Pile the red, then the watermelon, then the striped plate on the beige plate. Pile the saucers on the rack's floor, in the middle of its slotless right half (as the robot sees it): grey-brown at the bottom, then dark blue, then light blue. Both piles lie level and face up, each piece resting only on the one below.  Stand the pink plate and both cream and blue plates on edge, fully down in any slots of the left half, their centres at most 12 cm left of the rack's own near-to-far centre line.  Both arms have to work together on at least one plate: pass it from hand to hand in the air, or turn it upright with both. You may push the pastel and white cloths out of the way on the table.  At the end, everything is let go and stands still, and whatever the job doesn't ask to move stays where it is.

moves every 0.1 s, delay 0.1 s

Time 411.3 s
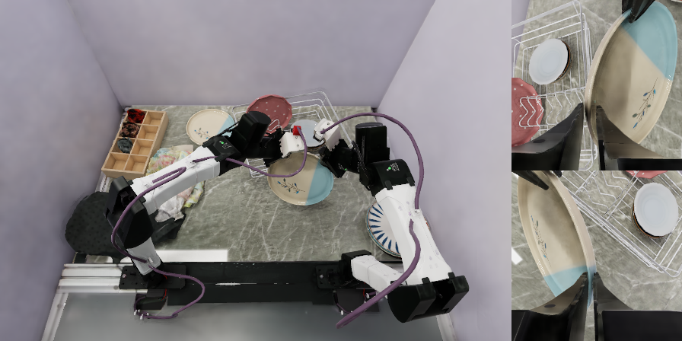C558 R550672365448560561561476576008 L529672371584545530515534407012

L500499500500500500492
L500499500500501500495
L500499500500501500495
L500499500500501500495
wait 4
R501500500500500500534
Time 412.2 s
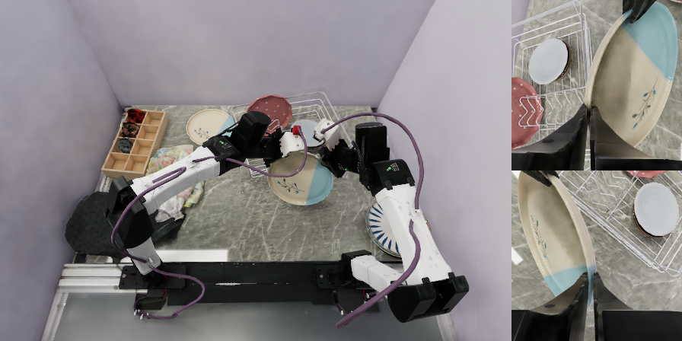C558 R550672365448560561561476576008 L529672371584545530515533407006

R501501500500499500534
R501502500499500499529
R501506500 L503488501502500496495
R503504498496500499500 L504477502505500493495
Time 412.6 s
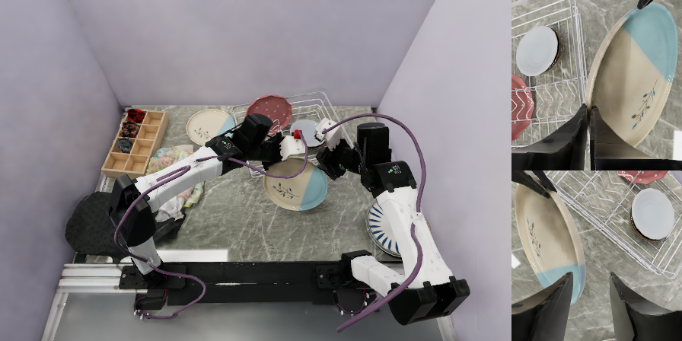C558 R550670365447558562561475575040 L527678370581552527512530405006

R505500496496500499500 L505475503505500492495
R508490490497500499500 L505476502505500493495
R511481485497500498500 L504478502505500493495
R513471479497500498500 L500474505505498495495
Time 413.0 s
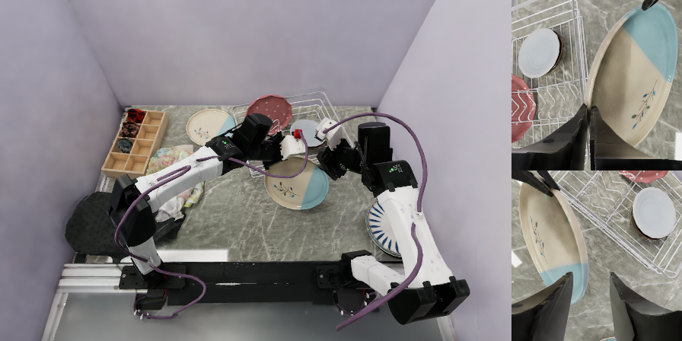C558 R550668365447558562561475575040 L528676371582550528513532406006

R515468473497500498500 L496469509505496496495
R515471471495499498500 L491459516505493497495
R514477470494499498500 L486452522506490499495
R509490475493498499500 L482455526505487501495
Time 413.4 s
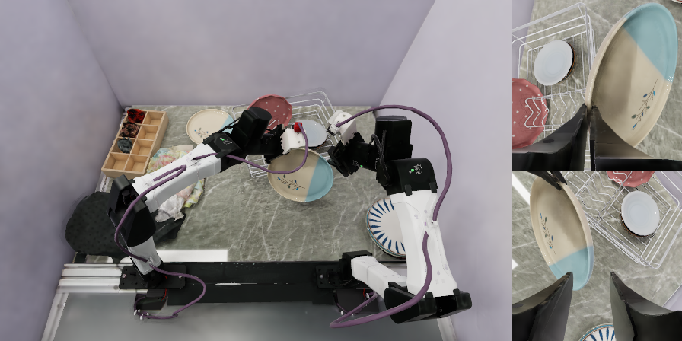C558 R554655360448556565562472573040 L529667374584544532516536408006

R504502482492498499500 L480464528503486503495
R502510488492498499500 L481479528501486506495
R501509492493499499500 L482494534499485508495
R502506494495499499500 L483506540498484509495
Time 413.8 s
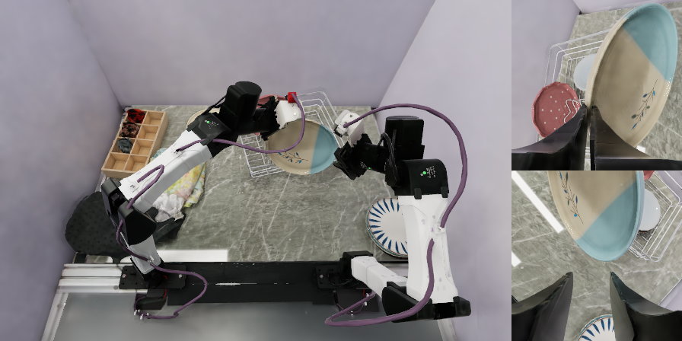C558 R556653356448558563561474575040 L525645381583533544528543414006

R502505496496499499500 L483513544497484510495
R501504497497499499500 L481517548498483509495
R501502498 L480517550499483508495
L480517550500484507495
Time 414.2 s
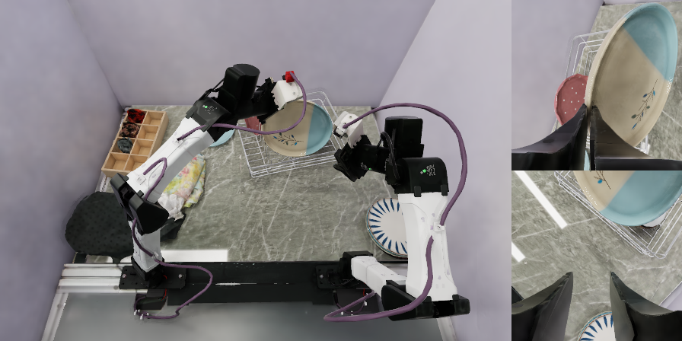C558 R556654355448560560560476576040 L521641392577534554537545419006

L480520551501484506495
L481523551501483505495
L482526549502483504495
L488520538502487503495
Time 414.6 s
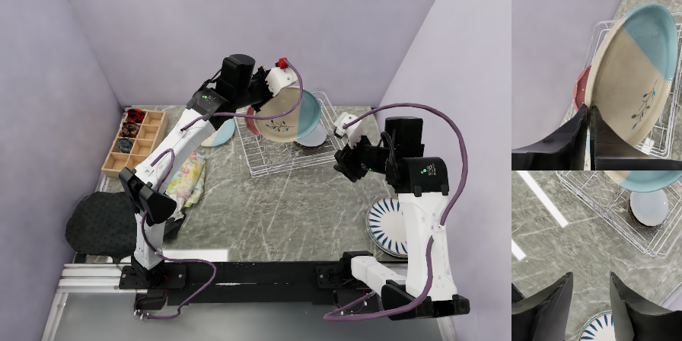C558 R556654355448561560560476577040 L515643405568535564547547425006

L492520531504486502495
L494521526504486500495
L497520521504488500495
L497523513502490501495
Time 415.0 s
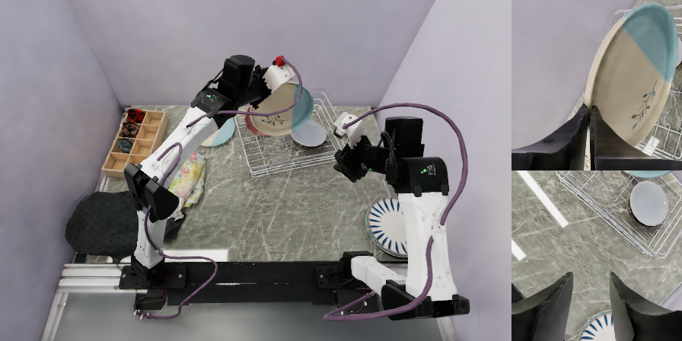C558 R556654355448561560560476576040 L512648413561535571553549431006

L498517507502493500495
L499513503503494499495
L498505500503495499495
L497497498504496498495
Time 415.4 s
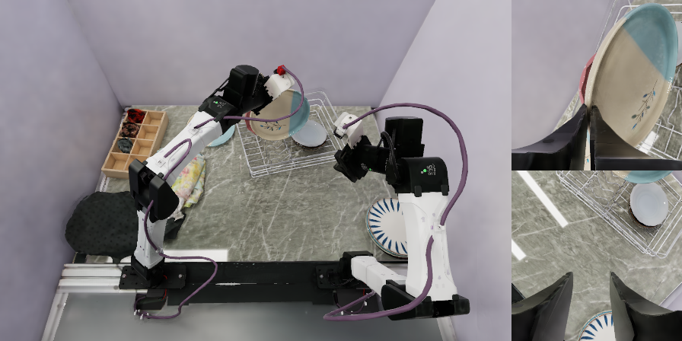C558 R556654355448561560560476576040 L512658416557538573554549432006

L498489497505496497495
L498489496506496497495
L498493495505496498495
L498497495504497499495
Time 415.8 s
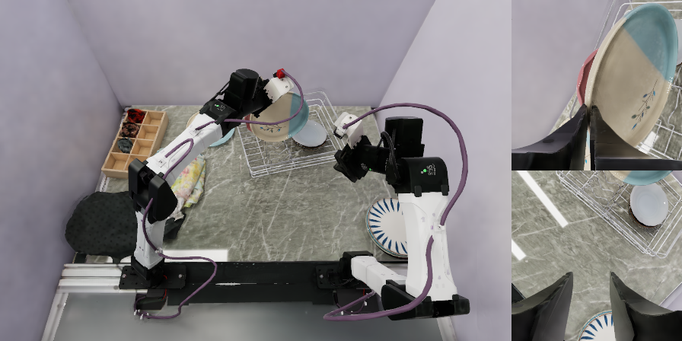C558 R556654355448561560560476576040 L512659416557536574555549433006

L499497496503497499495
L499495497503497499495
L498492497503497499495
L498492497503497499495
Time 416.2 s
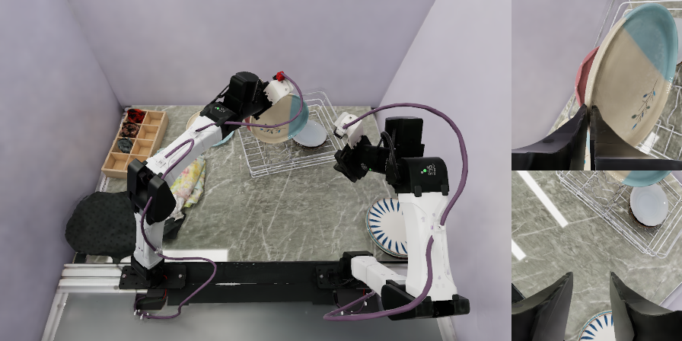C558 R556654355448561560560476576040 L512661415557536574555549433006

L498492496503497499495
L498493496503497499495
L498493497502497499495
L498493499502497499495
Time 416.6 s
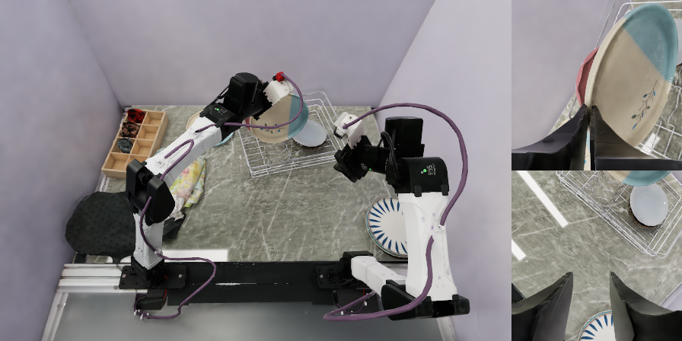C558 R556654355448561560560476576040 L511660415557535575556550434006

L499495500
hold
hold
L499502501
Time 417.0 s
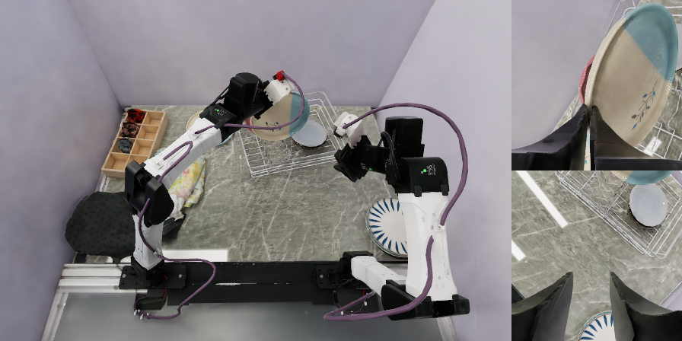C558 R556654355448560560560476576040 L512658414556533576558550436006

L500503500
L500503500
L500503500
L500503500
L500503500
L500503500
L500503500
L501512500
L503522500
L504529500
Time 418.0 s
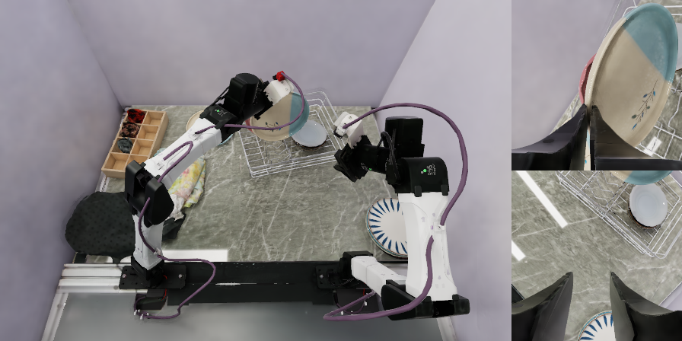C558 R556654355448560560560476576040 L512660414555533576558550436006

L505529500
L505519499
L505510499503500497495
L505504497504500497495
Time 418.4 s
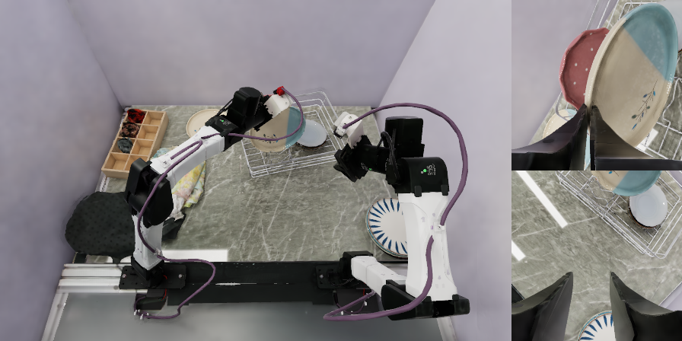C558 R556654355448560560560476576040 L512674414554539575556550434006

L505501496505500496495
L505504494505500497495
L505509494504500497495
L505512495504500497495
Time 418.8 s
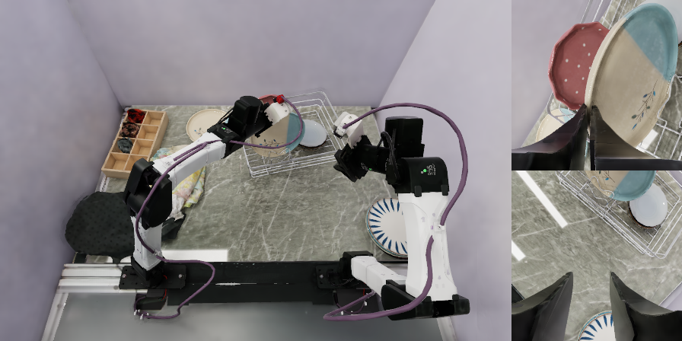C558 R556654355448560560560476576040 L512679412554538575556550434006

L505515496503499497495
L504507498503499497495
L503504502502499497495
L503503504501500496495
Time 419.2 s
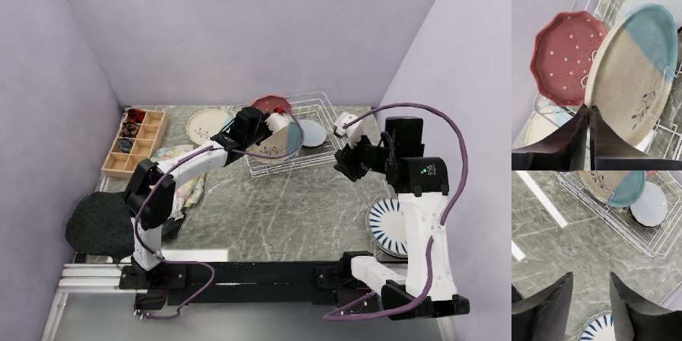C558 R556654355448560560560476576040 L513686410554538575556550434006

L503505504500500496495
L502511505498500497495
L501513506496500498495
L501515507496500499495
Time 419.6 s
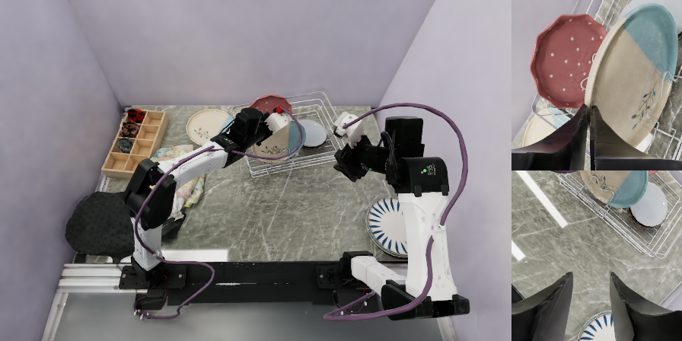C558 R556654355448560560560476576040 L513686410555536576558548435006

L500516508495501499495
L501519509494501499495
L501521510493502499495
L502521509493502500495
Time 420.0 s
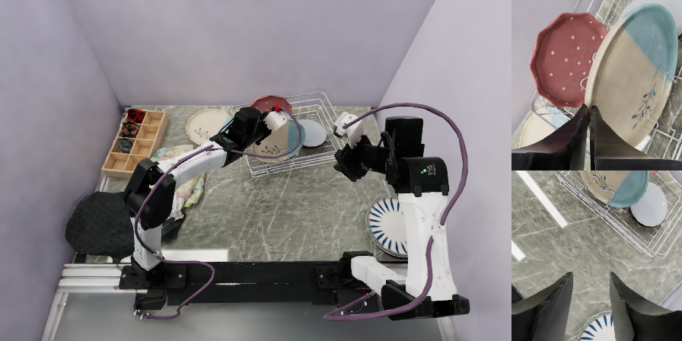C558 R556654355448560560560476576040 L512686411555536576560546435006

L504521507494502500523
L505519506495502501523
L505517505495502501520
L502528502493502505500
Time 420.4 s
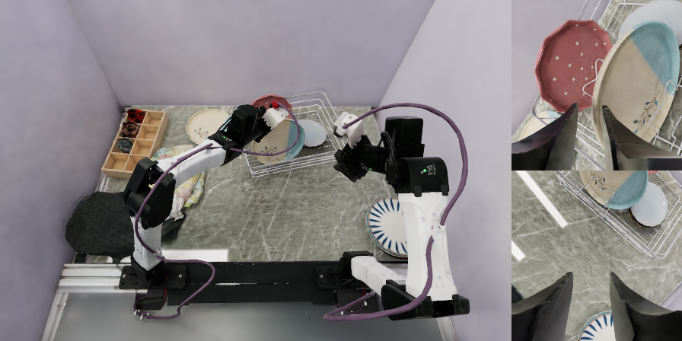C558 R556654355448560560560476576040 L513683413557531576563544436027

L499539500490502508500
L498542499489501508500
L497541498490501508500
L496535497491501508500
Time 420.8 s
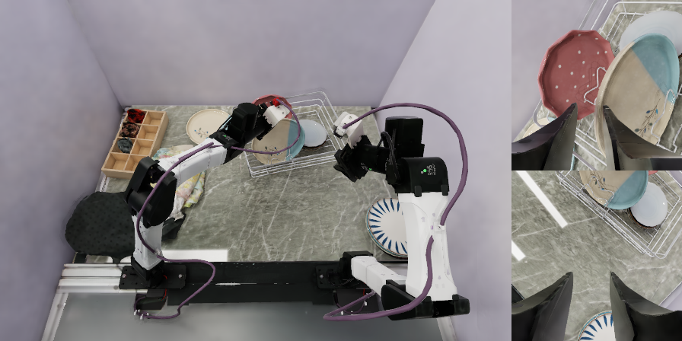C558 R556654355448560560560476576040 L514684414558531576562543435028

L496523496493500506500
L497512496496500504500
L498504497
hold
